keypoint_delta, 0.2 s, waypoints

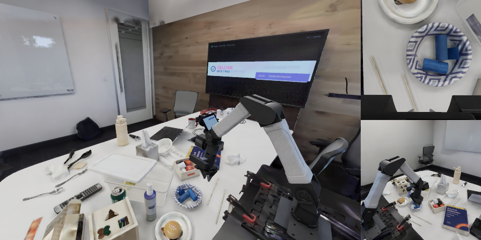R 155 537 612, -25 95 -20, -67 -2 74, 25. Camera 648, 1 34 94, 100 -3 0

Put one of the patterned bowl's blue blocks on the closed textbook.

R480508505476488482480491496
